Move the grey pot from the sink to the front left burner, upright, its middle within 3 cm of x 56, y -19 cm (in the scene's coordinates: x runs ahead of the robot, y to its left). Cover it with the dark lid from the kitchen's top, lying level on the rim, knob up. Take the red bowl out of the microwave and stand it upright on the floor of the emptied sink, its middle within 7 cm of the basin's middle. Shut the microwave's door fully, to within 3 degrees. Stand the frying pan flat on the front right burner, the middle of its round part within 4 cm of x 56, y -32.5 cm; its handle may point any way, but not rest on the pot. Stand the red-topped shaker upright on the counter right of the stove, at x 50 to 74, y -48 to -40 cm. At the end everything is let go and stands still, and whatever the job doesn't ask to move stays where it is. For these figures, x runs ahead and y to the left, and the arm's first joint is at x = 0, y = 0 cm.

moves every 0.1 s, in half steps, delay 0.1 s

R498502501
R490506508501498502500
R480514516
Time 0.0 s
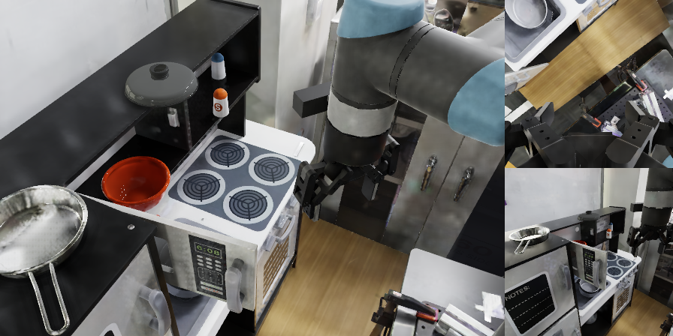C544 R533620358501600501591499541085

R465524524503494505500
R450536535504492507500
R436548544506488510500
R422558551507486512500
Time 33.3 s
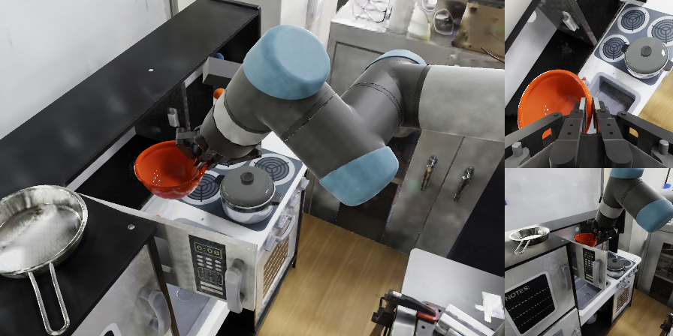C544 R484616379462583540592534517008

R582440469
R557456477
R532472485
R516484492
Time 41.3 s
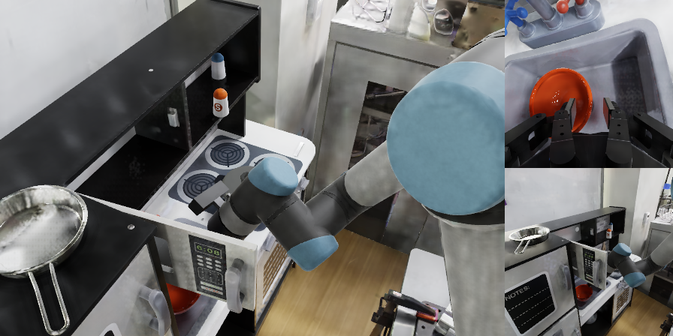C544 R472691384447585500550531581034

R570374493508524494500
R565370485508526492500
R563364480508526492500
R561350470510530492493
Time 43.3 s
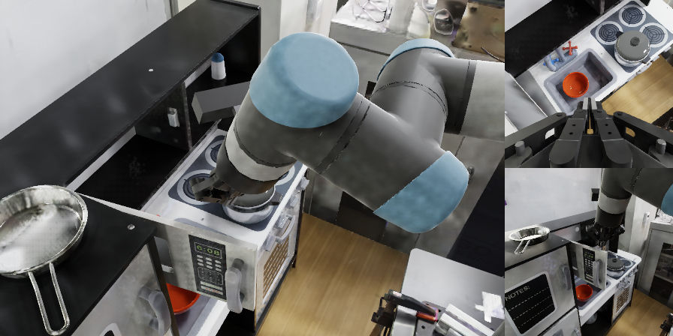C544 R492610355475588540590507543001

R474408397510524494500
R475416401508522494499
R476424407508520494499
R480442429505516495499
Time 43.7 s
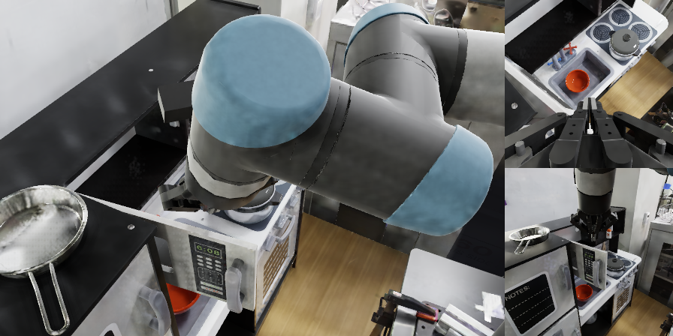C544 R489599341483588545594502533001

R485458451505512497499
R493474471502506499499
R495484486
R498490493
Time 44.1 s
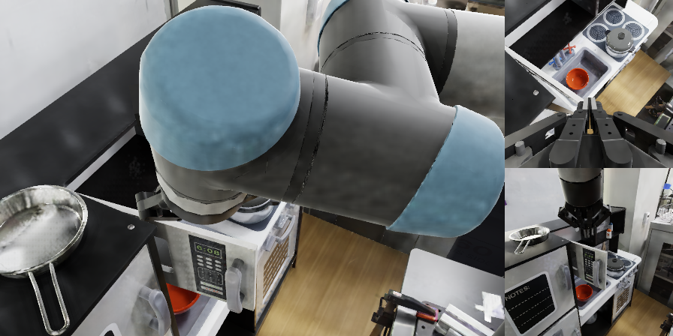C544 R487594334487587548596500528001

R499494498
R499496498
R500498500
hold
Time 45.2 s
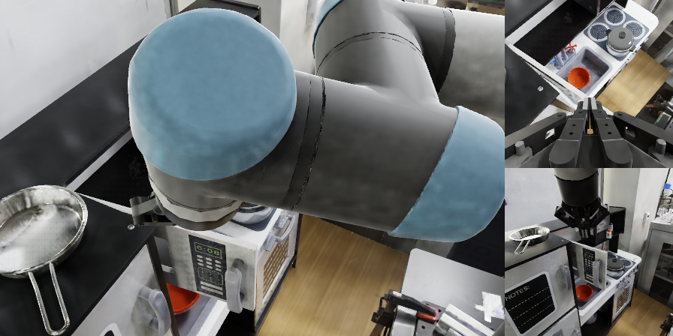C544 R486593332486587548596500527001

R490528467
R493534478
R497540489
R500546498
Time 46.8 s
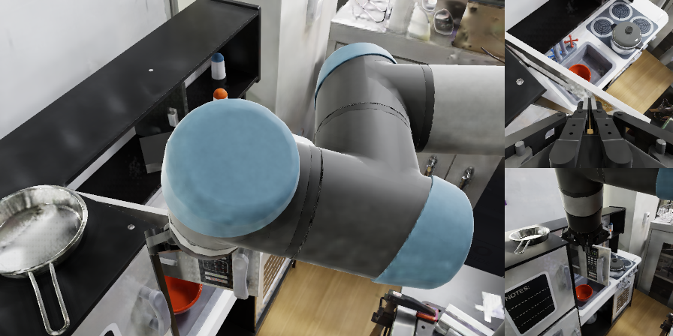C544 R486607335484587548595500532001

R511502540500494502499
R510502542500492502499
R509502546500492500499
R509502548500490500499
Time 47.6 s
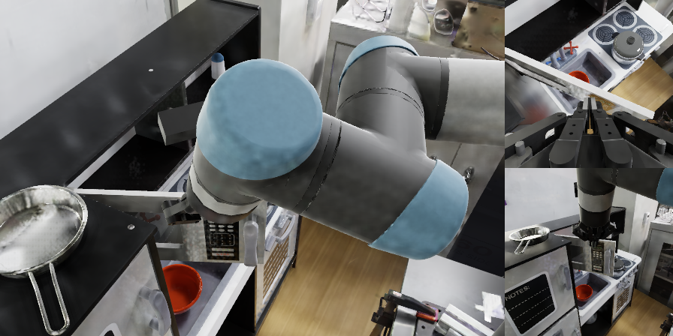C544 R488607346480587546592500539001

R502502550500488500499
R502502552500488500499
R502502550500488500499
R498500549500488500499
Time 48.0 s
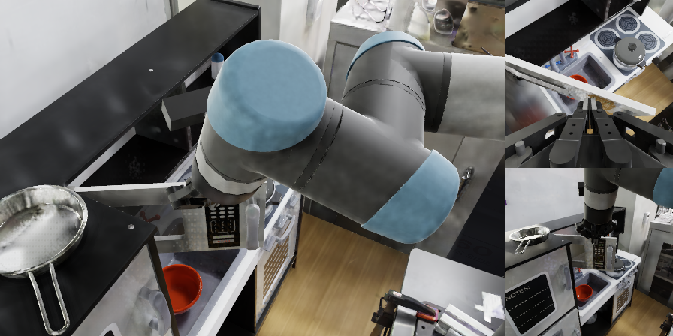C544 R488607351479587545590500543001

R496500549500490500499
R494500548500490500499
R494500550500490500499
R494502550500488500499
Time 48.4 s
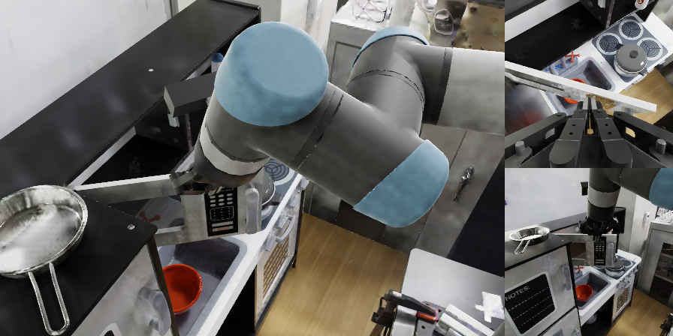C544 R487607357476586544588500548001

R492504548500490500499
R490504547500488500499
R488506547500488500499
R487506546500488500499
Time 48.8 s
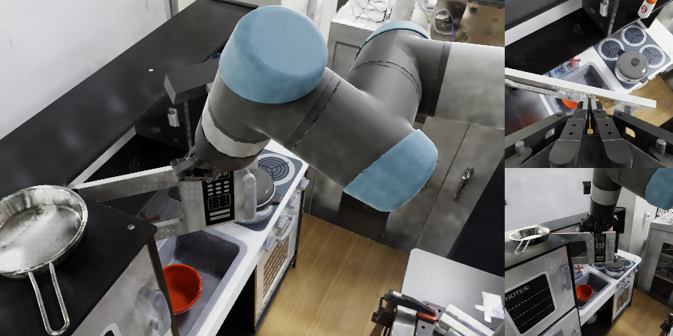C544 R486607363474586543585500552001

R486506548500488500499
R485504546500490500499
R483504545500490500499
R481502545500490500499
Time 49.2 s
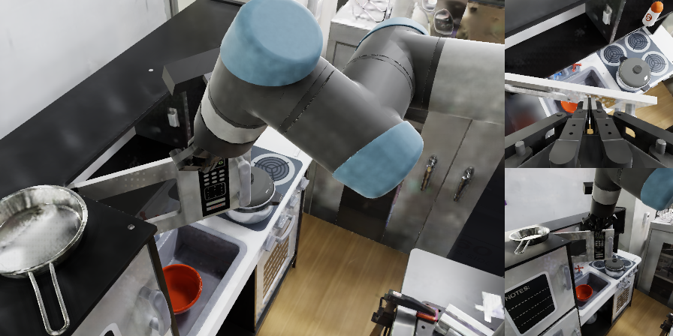C544 R484607368472586542583500556001

R478502546500488500499
R476500546500488500499
R474500545500488500499
R474500545500488500499
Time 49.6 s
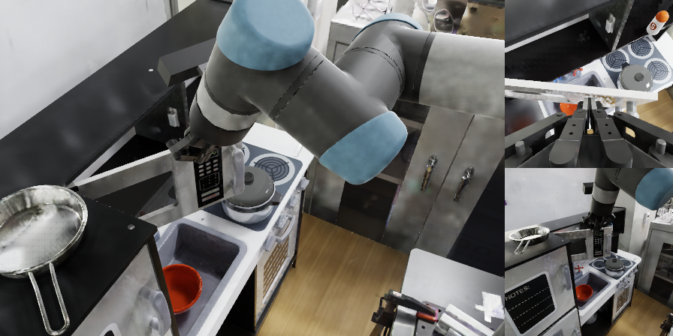C544 R482607373470586540580500560001

R481500536500492500499
R479500536500492500499
R477500535500490500499
R472500536500490500499
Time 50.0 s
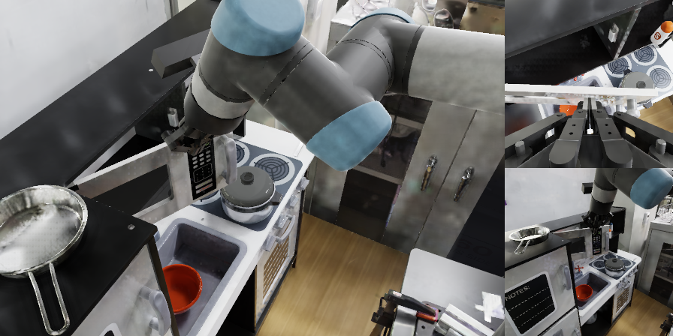C544 R479607378468586539577500564001

R470500538500488500499
R468500539500488500499
R473500534500490500499
R471500534500490500499
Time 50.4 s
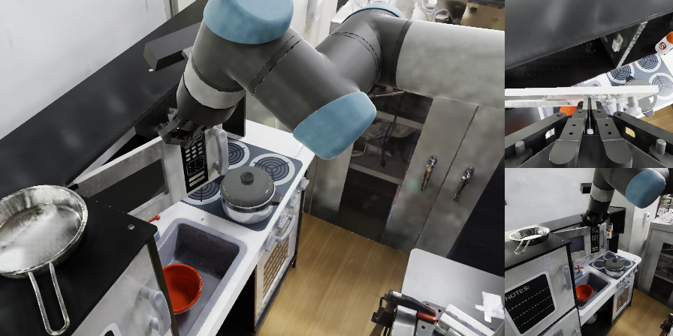C544 R476607381467586538574500567001

R469500534500490500499
R467500533500488500499
R465500535500488500499
R463500534500488500499
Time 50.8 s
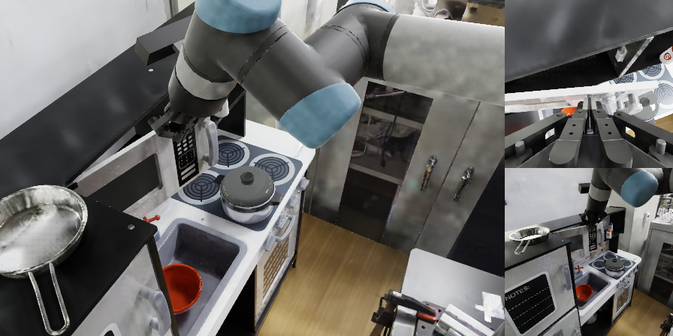C544 R472607385465587536571499571001

R462500536500488500499
R468500531500490500499
R466500529500488502499
R466500529500488502499
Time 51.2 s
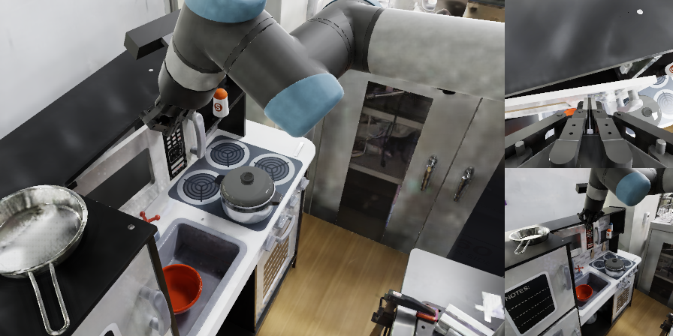C544 R468607389463587534567499574001

R474500522500490502499
R482500516500494500499
R489500512
R494500507
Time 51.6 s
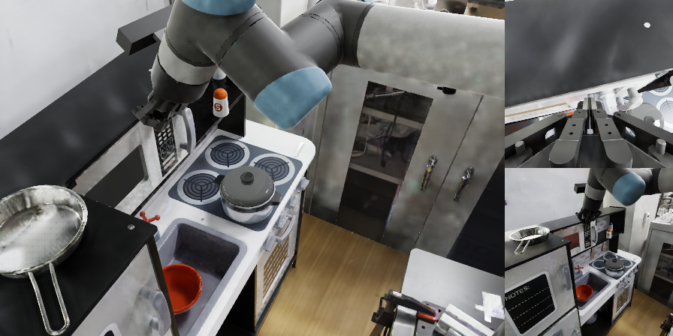C544 R464607391461586532564500577001

R513478489499498498499
R530458470497496495499
R532432436495494495514
R529412408494494492507
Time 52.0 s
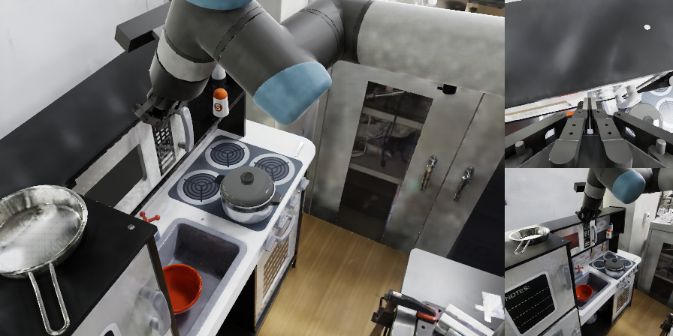C544 R465606390462587531563499578001

R517400383492492492515
R506394368492492490515
R500392358492492490517
R497392353492490490514
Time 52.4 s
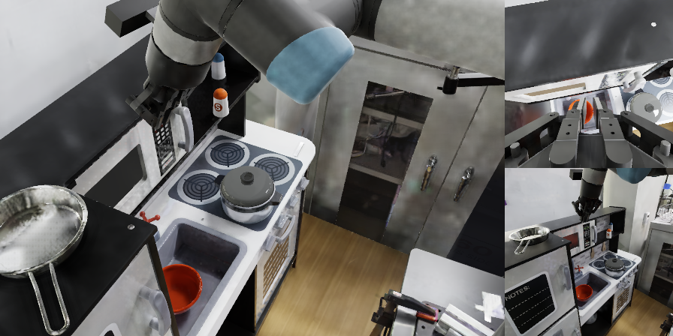C544 R467595378464589527560500580012

R499416386496492493521
R499416386496492493517
R498416384496492493513
R496408373494492492517
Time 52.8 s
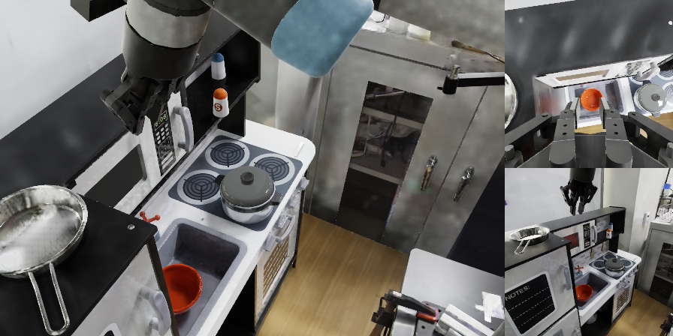C544 R467584363467591524557500582027

R494404365492492490512
R494410373494494490513
R495420386494494492513
R498444417496496493509
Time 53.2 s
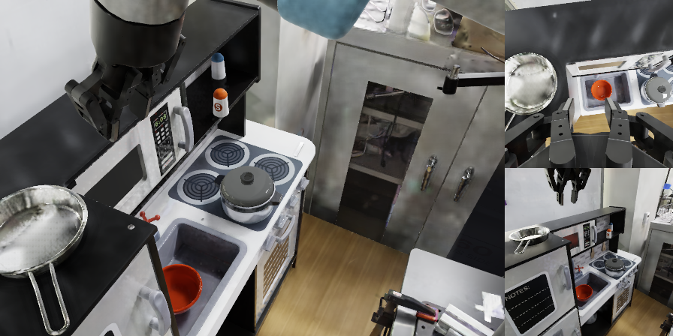C544 R466573348469593520555500584040

R499464446497496495505
R501480469
R500490484
R500496492
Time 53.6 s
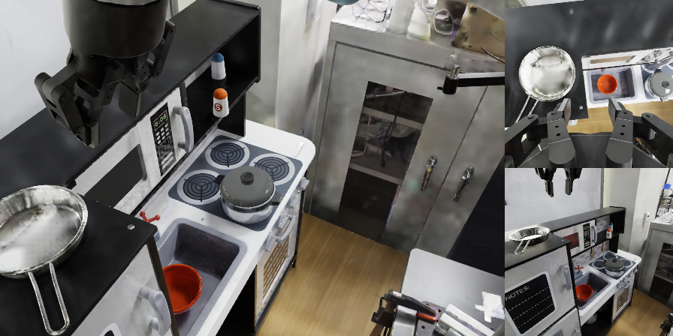C544 R466567341471594518553500585046

R501500496
hold
hold
hold
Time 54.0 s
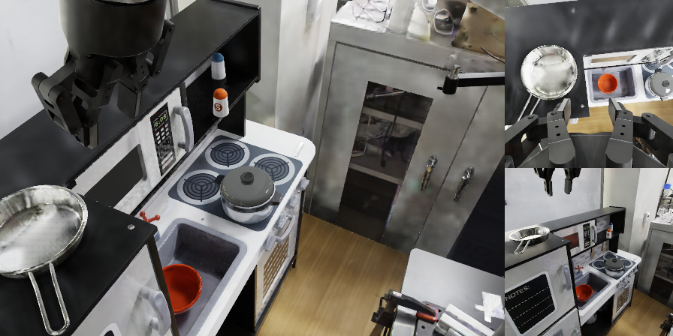C544 R466567340471594518553500585046

hold
R497504495500504500500
R489510485496510499500
R477520468493518496500
R464534448487528493500
R452546428486536490500
R444556410484544490500
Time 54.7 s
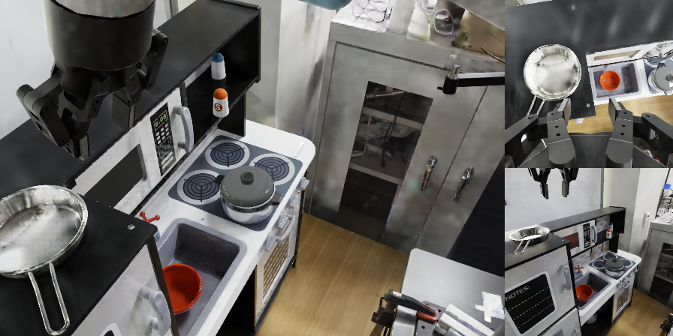C544 R463569336474595517559501581046

R441564397484550488500
R443568389485554486500
R446568386487554486500
R455566392491550485500
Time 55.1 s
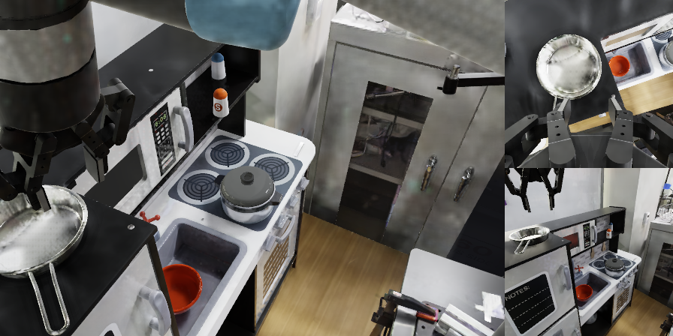C544 R458575327481597516571503570046

R461556406495542488500
R473544427496532491500
R483528452498520493500
R490516473499512498500
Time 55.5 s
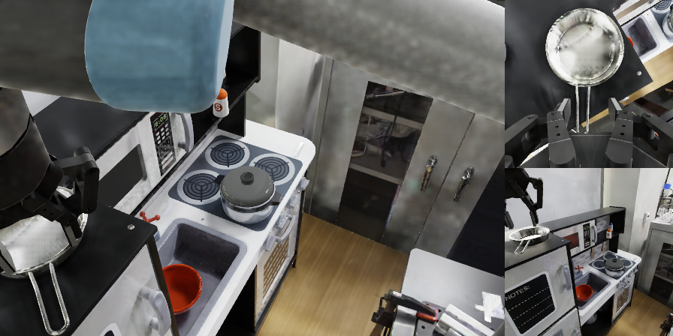C544 R452583313490598515585501553046

R493508486500506498500
R496504493
R497502497
hold
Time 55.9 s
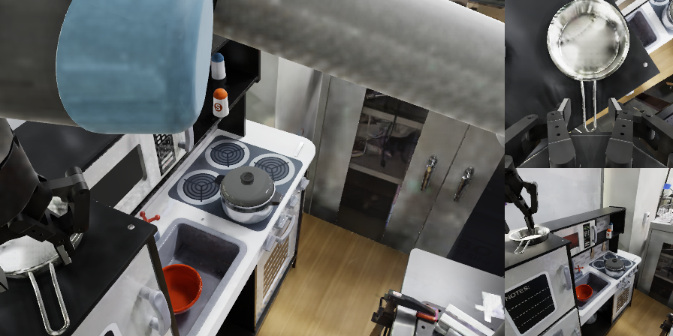C544 R451585311491598515587500550046

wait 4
R500512502
R499524504
R499534506
R498540508
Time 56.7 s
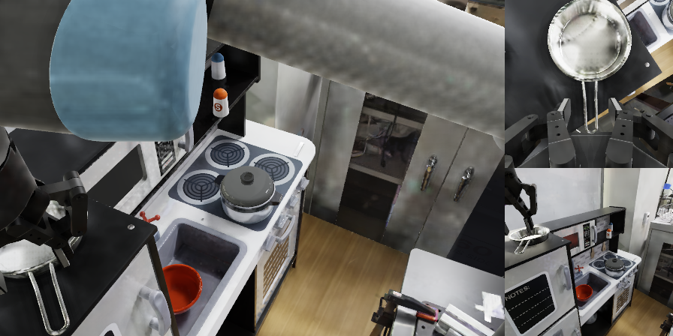C544 R451586311492598515587499550046

R500544510
R500536510
R500536510
R500536510498500501500
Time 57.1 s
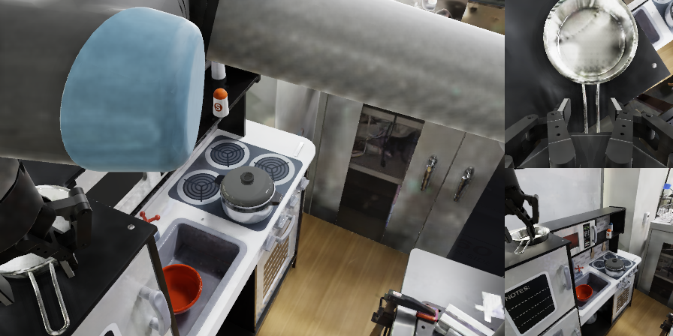C544 R450592311492598515587499550046

R500532510
R500528508
R502524509
R502514507500500502460
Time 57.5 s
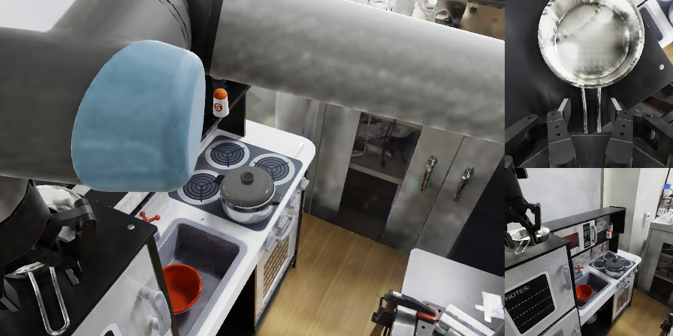C544 R450596312492599515586500550046

R502508507500500502460
R503502505500500500460
R503500505
R503498505500500500462
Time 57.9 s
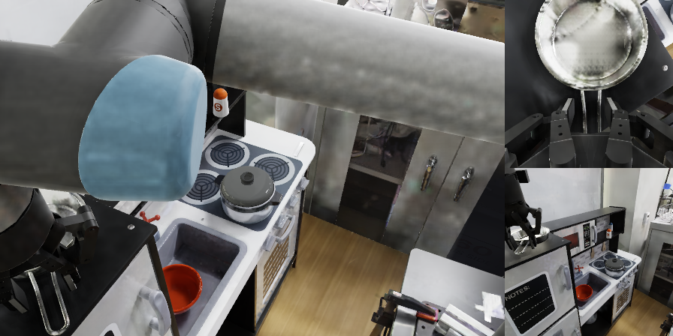C544 R450598312492599515586500550031

R503498505500500500476
R503498505500500500478
R503498503500500500478
R502498500500500500478
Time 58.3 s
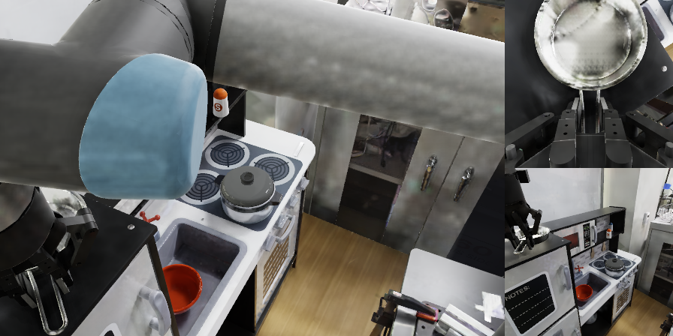C544 R450598313492599515586500550022

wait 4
R512476503
R525452506
R555430518
R580414526
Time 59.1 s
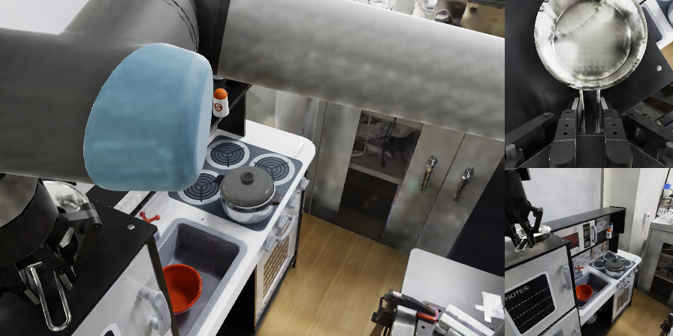C544 R451595313492599515586500550022

R591414531
R595418532
R572442524
R550462516
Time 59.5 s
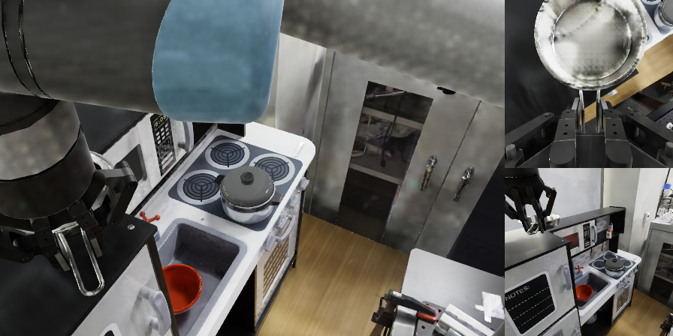C544 R461585316492599515586500550022

R527480509
R513492505
R506498501
hold
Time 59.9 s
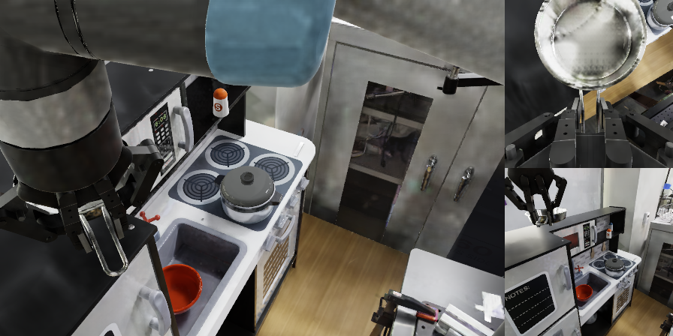C544 R466582318492599515586500550022

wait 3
R500502510
R506506534
R517514572498498500490
R531522617498494500490
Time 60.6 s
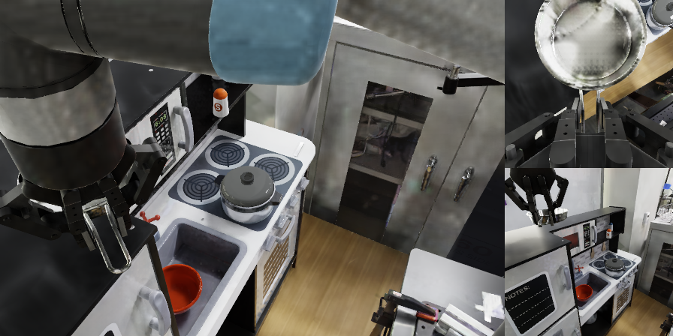C544 R466582319492599515586500550022

R551534661498492500490
R573544697496490499490
R599556724496488499490
R583546679498490500490
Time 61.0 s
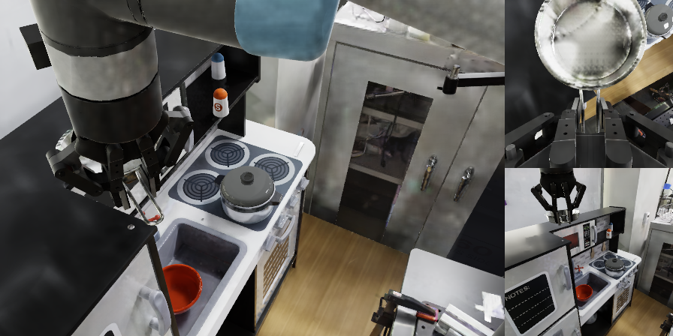C544 R472586337492599513585500553022

R602554686498488500490
R624562689498488500490
R652574702500486500490
R625562659500490500490
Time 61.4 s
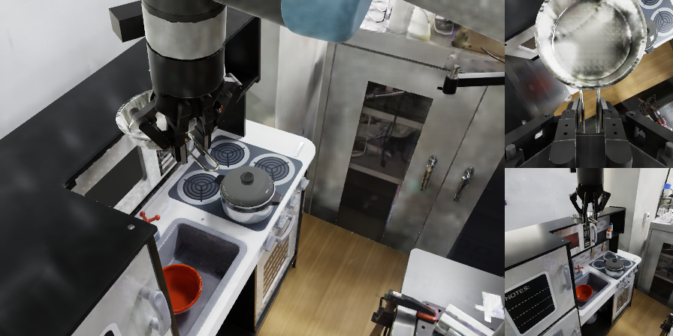C544 R484593360492599512582500557022

R643568655500488502490
R654574645501488502490
R669582641501486502490
R675586632503486503490
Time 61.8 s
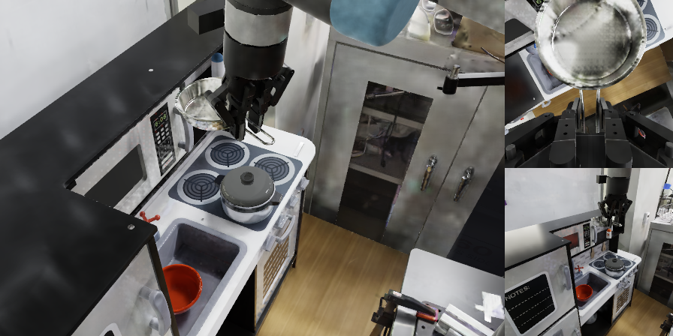C544 R499600378491599511580500560022

R670584612503488503490
R653576591503488503490
R627564569503492503490
R594548546504494501490
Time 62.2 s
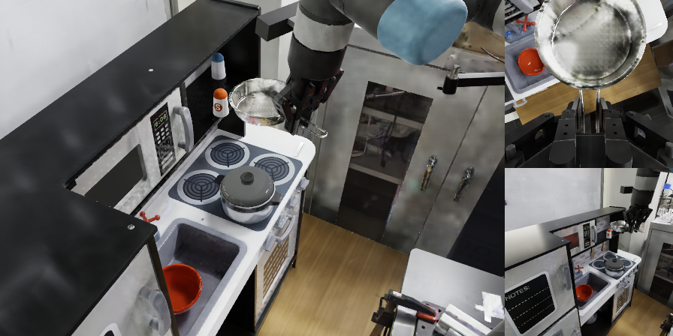C544 R522611394489599511576501565022

R561532529
R535518517
R517510508
R507504504
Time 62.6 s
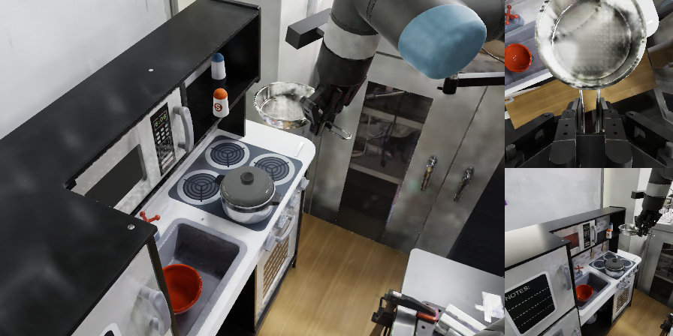C544 R531616399489599512575500567022

hold
hold
hold
hold
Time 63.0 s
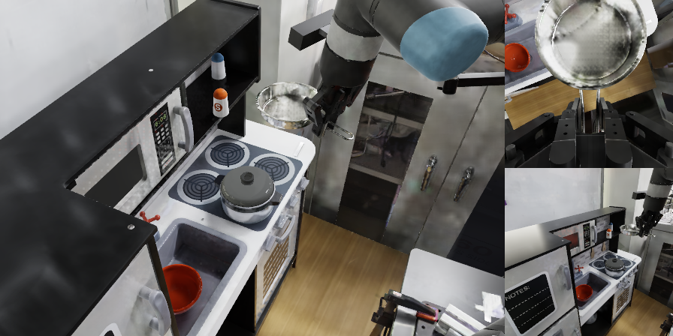C544 R531616399489599513574500567022

hold
R497512514500498500490
R489544551500494500490
R485596603500490500490
R484658657498484500490
R491720694498478500490
R495688660498482500490
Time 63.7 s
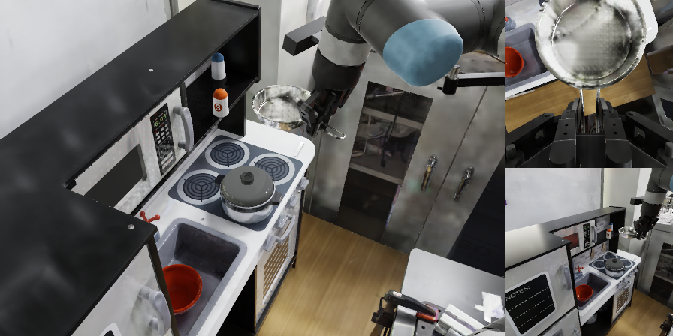C544 R530625410488599513572500570021

R509720663498480500490
R511666614500486500490
R523694617500484500490
R533710609500482500490
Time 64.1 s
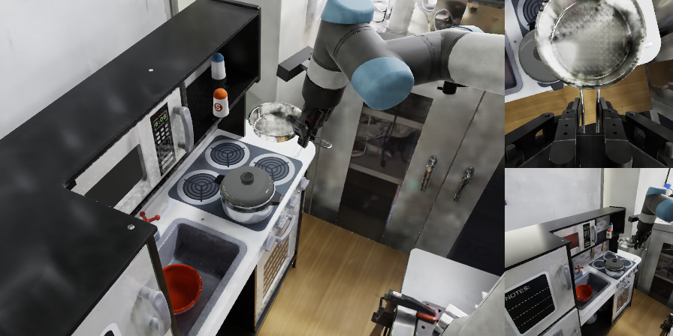C544 R530649429487599511566500575021

R537714600500482500490
R537684577500484500490
R527630550500490500490
R518580527498494500490
